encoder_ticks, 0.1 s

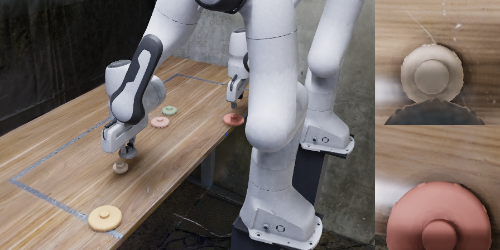R joints 8 -9 0 -174 0 166 45, 296 -211 99, 0 0 -100, 13 -99 0, 76. L joints 3 12 0 -145 0 156 45, 461 275 98, -1 0 -100, 5 -100 0, 21. Camera -216 1042 757, 44 -75 -50, -86 -51 0
2134,1951,2043,66,2046,3934,2562,76,2084,2184,2048,404,2049,3824,2563,21

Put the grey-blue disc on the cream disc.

2134,1951,2043,66,2046,3934,2562,78,2086,2237,2048,442,2050,3839,2563,16
